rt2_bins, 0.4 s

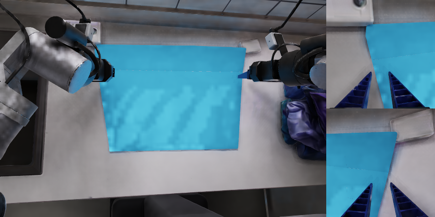R 414 -198 31, 29 27 -92, 9 -96 -25, 37. L 406 242 32, 29 -25 -92, -6 -97 24, 37. Camera 154 200 724, 22 -18 -96, -4 -98 18

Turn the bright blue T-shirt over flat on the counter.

0 128 129 119 128 128 130 255 128 127 119 127 128 127 255
